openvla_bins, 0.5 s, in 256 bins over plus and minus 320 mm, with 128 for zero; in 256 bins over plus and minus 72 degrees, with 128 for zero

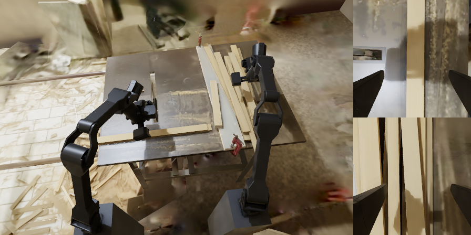R 355 -178 1068, 10 12 99, 99 -13 -9, 86. L -127 44 961, 38 50 78, 14 81 -58, 86. Camera 900, -2 -54 -84

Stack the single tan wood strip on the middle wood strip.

done
